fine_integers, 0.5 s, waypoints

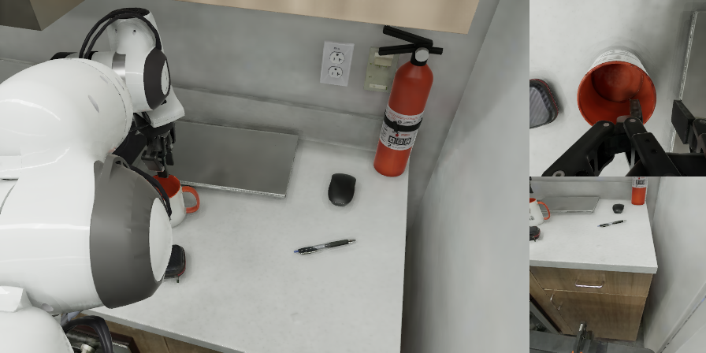R 651 253 124, 0 0 -100, 99 15 0, 32. Camera 68 -158 764, 68 21 -70, 30 -95 0
65110,25310,12438,20449,23783,-1,3175

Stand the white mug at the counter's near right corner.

65132,25584,7907,20447,23773,-12,3215
